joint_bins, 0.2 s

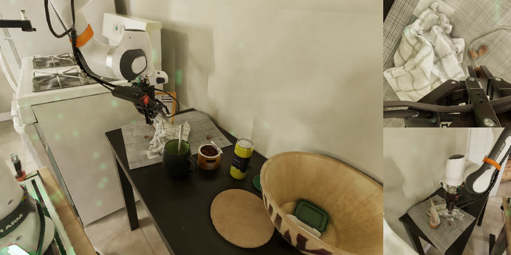R joints 16 12 4 -140 -4 158 8, 480 180 102, 9 2 -100, -28 96 0, 13. Camera 105 -426 519, 61 59 -53, 72 -70 5

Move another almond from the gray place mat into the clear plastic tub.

131 133 130 127 122 139 124 2
